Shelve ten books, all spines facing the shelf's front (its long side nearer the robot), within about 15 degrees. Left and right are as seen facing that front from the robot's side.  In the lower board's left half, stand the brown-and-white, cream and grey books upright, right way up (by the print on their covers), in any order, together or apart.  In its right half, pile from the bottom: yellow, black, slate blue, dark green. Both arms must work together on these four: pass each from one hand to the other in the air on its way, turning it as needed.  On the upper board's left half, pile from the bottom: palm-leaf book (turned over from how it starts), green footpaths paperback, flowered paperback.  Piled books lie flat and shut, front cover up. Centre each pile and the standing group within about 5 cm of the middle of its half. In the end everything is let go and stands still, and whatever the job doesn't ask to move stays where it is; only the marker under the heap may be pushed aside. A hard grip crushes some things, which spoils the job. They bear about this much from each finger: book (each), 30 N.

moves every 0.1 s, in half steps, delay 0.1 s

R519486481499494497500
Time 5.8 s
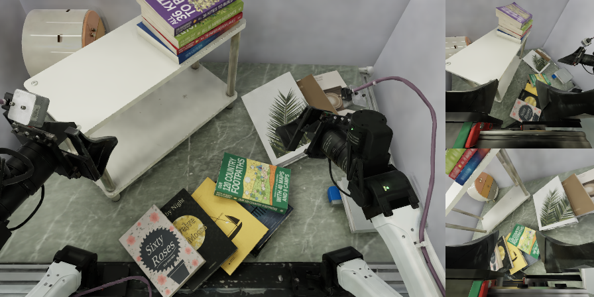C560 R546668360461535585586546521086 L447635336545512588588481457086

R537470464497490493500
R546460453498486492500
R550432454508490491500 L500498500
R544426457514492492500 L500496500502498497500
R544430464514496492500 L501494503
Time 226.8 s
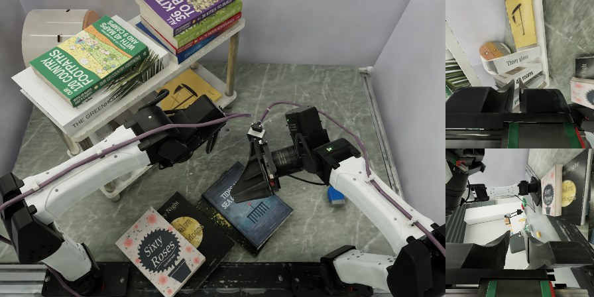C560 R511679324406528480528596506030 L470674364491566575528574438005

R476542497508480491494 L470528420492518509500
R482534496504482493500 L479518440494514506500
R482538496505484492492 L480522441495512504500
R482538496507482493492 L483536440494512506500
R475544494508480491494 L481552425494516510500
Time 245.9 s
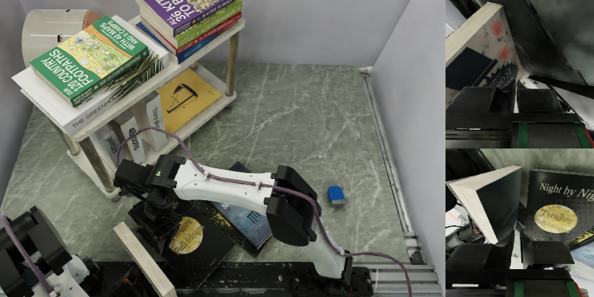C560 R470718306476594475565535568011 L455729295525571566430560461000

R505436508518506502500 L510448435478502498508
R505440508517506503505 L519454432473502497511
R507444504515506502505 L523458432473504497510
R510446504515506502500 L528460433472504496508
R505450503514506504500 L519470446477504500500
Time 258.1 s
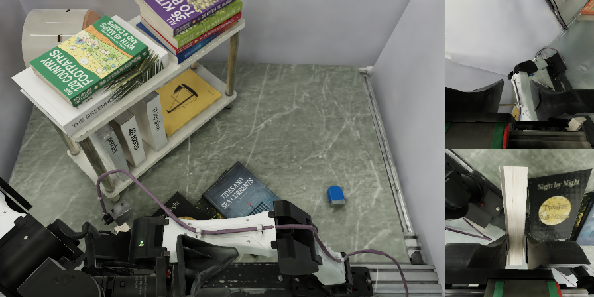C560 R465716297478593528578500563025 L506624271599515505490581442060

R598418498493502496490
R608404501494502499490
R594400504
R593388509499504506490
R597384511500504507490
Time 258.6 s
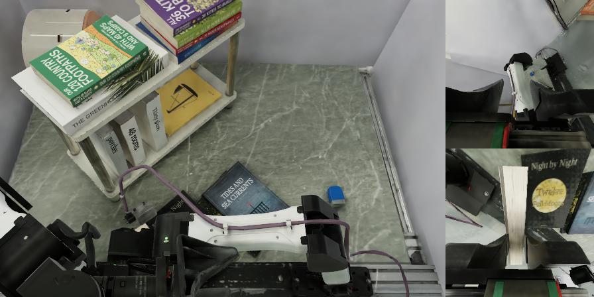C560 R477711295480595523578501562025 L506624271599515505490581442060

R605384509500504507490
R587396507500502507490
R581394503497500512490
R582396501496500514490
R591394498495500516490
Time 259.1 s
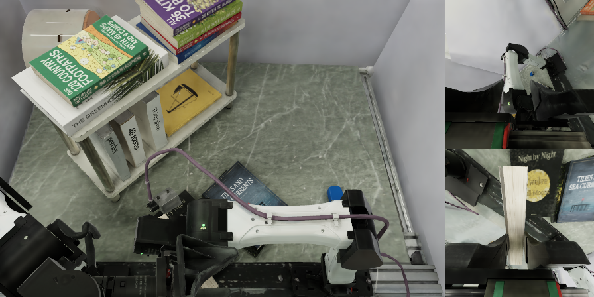C560 R489698296478595522580504560025 L506624271599515505490581442060

R581406499496500514490
R580402496494498517490
R580404496490498520490
R588400496487498520490
R573414496491496518490
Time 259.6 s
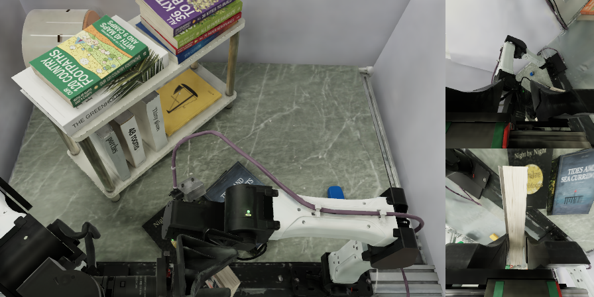C560 R498687295471594519580513559025 L506624271599515505490581442060

R569406498487496525490 L500496496503502499500
R560400502485494531490 L503494492504506498500
R553398505483494534490 L504492490504508498500
R546382510482494543490 L499486506514516490500
R534370510483492550490 L493480519523526482500
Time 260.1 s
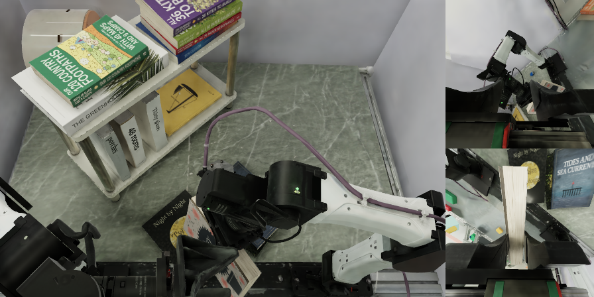C560 R507677298462592512581526553025 L507624271599515504490581443060

R519368514481492554490 L478484547531528477500
R511370516479490556490 L463484567534526472500
R507390504485488547490 L468482548529524473500
R501390506484486552490 L467492538532526471500
R495386508483486553490 L467502531537526471500
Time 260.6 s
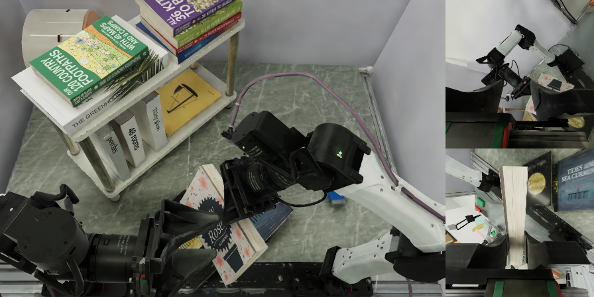C560 R508663307443582503576551541025 L499622284600502495496590456060

R493394507486486553490 L476512523534522476500
R488390519487486555490 L462510516536524473500
R487390518485482559490 L450504509538526465500
R489396507488480554490 L459508505532522471500
R485402517489482555490 L455520496536520473500
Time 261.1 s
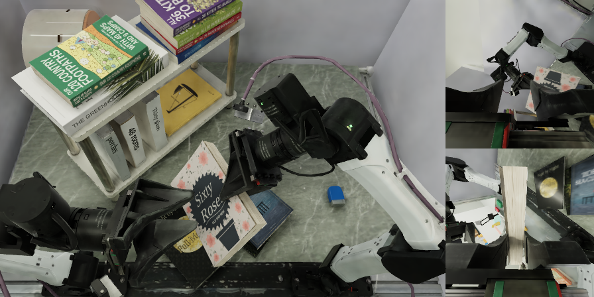C560 R506655316430571496568568528025 L491627294599491491507595471060

R479406511490478557490 L445512482536524468500
R482410506492478554490 L456528484535520475500
R479420515491480553490 L447536486537514471500
R476428511489478552490 L445534475541514469500
R482432496491478544490 L460532473532514475500
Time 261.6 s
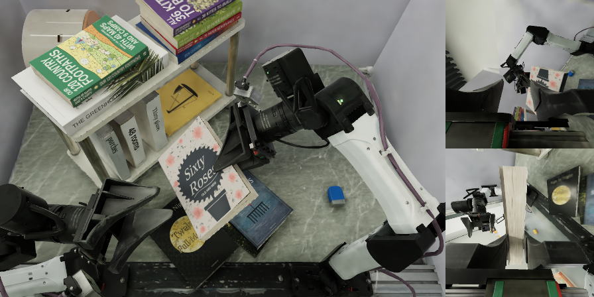C560 R501650327418555488553583518025 L479633297595474484524596490060

R481442486488476542490 L469540485534504476500
R479444477485474540490 L480550490534502476500
R487442468488476538490 L489552498525498483500
R493448470490480531490 L497552517519492488500
R500452469494484525490 L504538517514494492500
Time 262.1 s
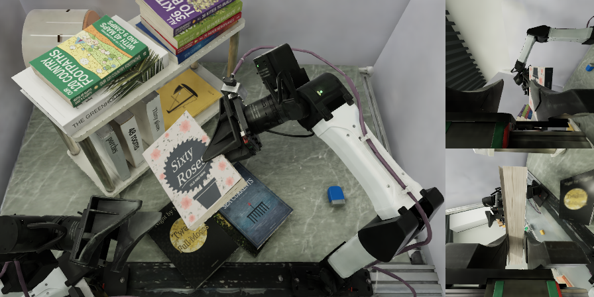C560 R497651330414546479544589512025 L474641298592465484536593507060

R503454469495486523490 L510550525510492495500
R505456470495486520490 L514554530507490497500
R507458469497486520490 L510540522507492497500
R508452468497486520490 L509534520503492499500
R510448466500486519490 L509530520501494503500
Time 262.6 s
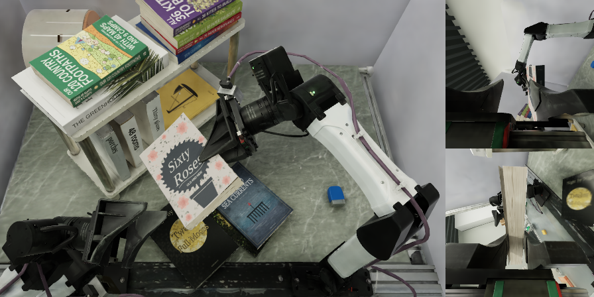C560 R495653331413545477544589508025 L476649301592463484539591513060

R510444466501486522490 L512532519497494505500
R510444466501486522490 L515534521496494507500
R511444464501486522490 L517538522494496510500
R511446467502486520490 L519540526491494511500
R512450470503488518490 L521544527491496511500
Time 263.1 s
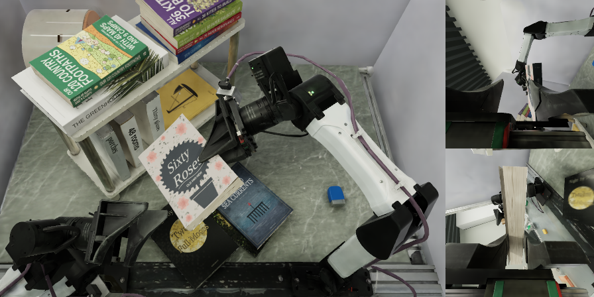C560 R495653330413543475542590508025 L476649302592463485539591515060

R511454474505492515490 L520542524491496511500
R511462479504494512490 L518540523491496511500
R507474485505496508490 L514532518493496507500
R503492495 L513530517493496507500
R498506503 L513530517493496507500
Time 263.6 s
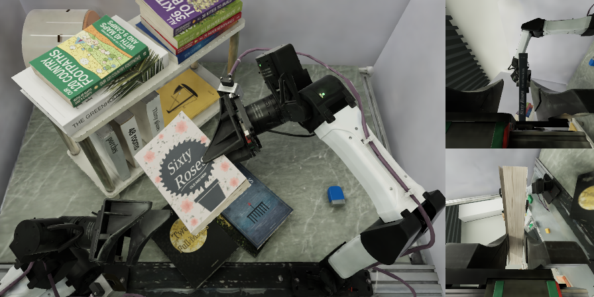C560 R497645325411535472533594512025 L477651303592465485537592514060

R497516508 L513530517493496507500
R497516508499502494490 L513528517493496507500
R497516508 L509520515494496506500
R497514508 L505512510495496504500
R496514510 L501504506
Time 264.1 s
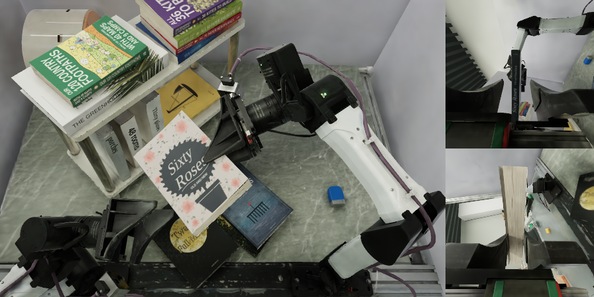C560 R497645325411535471533594512025 L479655304594467487534593512060

R495514508
R495512508 L498496499
R497508505 L497496498
R500506504 L498494496
R499504502 L498494496
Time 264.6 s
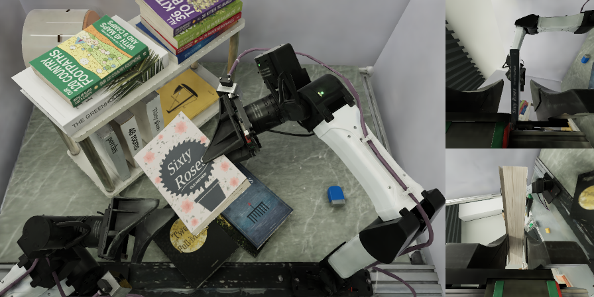C560 R497646326411536471534593511025 L479656305594468489533594511060

L498494496
L498494496
L498494496
L498494496
L498494496
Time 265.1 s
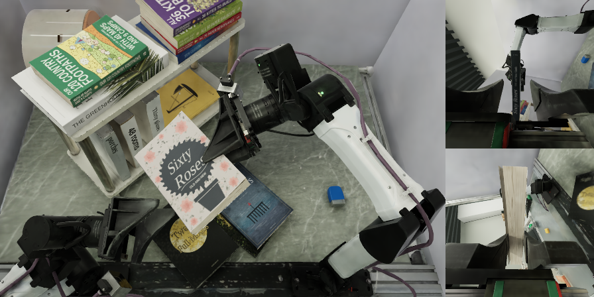C560 R497646326411537472535593511025 L479656305594468489533594511060

L509476501507502493500
L520460505512502489500
L531454510512502489500
L532454513510500487500
L521450508511498486500
L506452501512498484500
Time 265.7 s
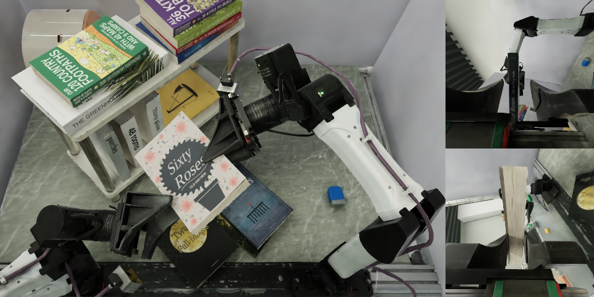C560 R497647326411537472535593511025 L485654307594469485533594510060

L503458502510498487500
L505468503508498491500
L510474504506500494500
L513480506
L513480506504500498500
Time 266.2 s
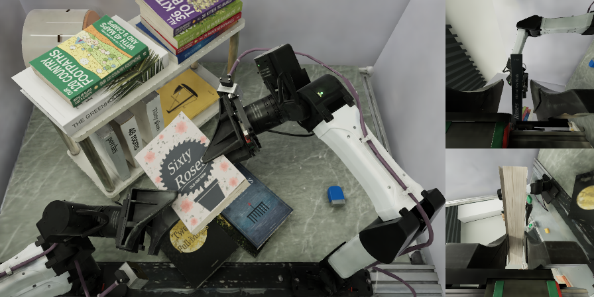C560 R496647326411537472535593511025 L488652308593467485535593512060

L511480505
L506476501503500495490
L500478500503500495490
L498480499504500493481
L496480500504500493481
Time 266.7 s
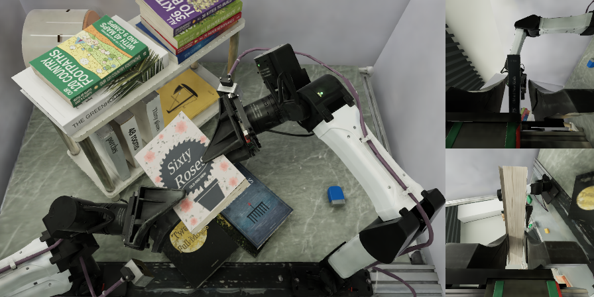C560 R496647327411537472535593511025 L490652308594468484534594511048

L496480500504500493481
L497482501503500495481
L498484499503500495481
L498488499502500497482
L497486498502500497483
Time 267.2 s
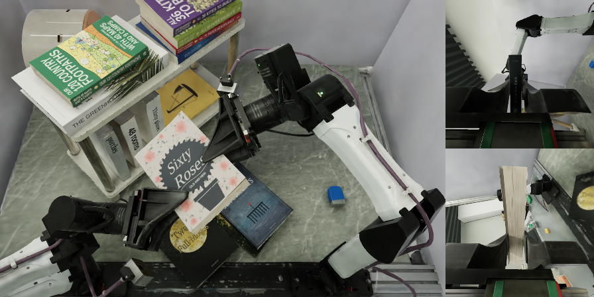C560 R496647327411537472535593511025 L490651308593467484535593512025

L496486500502500497490
L497488498502500497490
L498488496504500498490
L497490498
L497490498
L497490498
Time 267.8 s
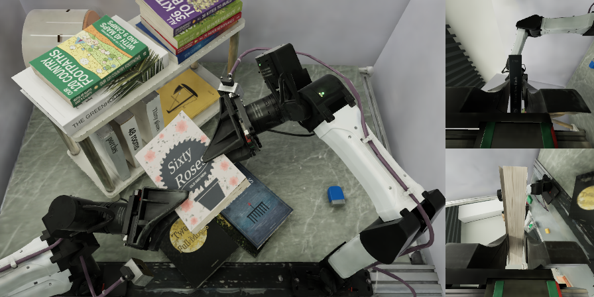C560 R497646327411536473535593511025 L490650308593467484535593511025

L497492498
L497492498
L497492498
L495492497
L497492498
L497492498
L497492498
L497494498
L497494498
L497494498
L497494498
L497494498
L497494498
L497496498
L498496499
hold
R502504501498500499534
R503504499498500499534 L498496499
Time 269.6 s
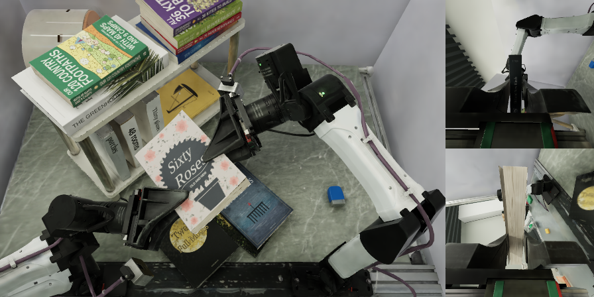C560 R497646327411536473534593511027 L490650308593468484534593512025

R518502497497496498528 L498496499
R531500496495494497500 L502508501
R547492501493494496500 L505516503492502505490
R555484513493498496500 L504514505493500503490
R561480519493500496500 L504514505493500503490
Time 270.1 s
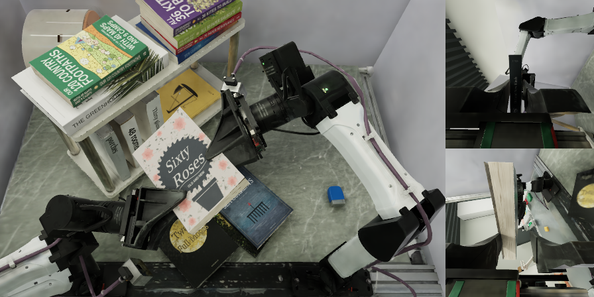C560 R500645327412536470534593512058 L490648307592466482537592515025

R560480516493498496500 L502512504493500503490
R546488517498498496500 L511534497487508513490
R532496517502500497500 L520554491483514523490
R530510524513506494500 L497542508478510531490
R534518536524512491500 L472524522477502537490
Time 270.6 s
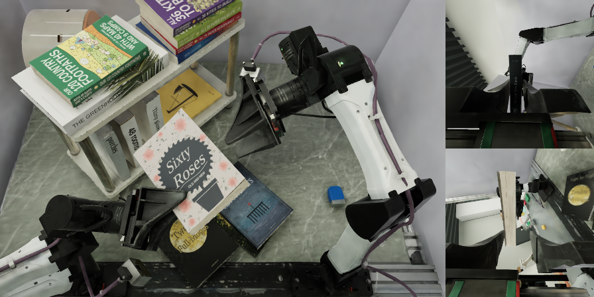C560 R508643332412538472536592514058 L490649307593467481535593512025

R533518537527516491500 L464510527477498533490
R532524532529516487507 L458480521483494523490
R528526520530516486507 L464472513486494519490
R530528516530516486505 L465472525486490519490
R525520516525514487500 L474490526482490517490
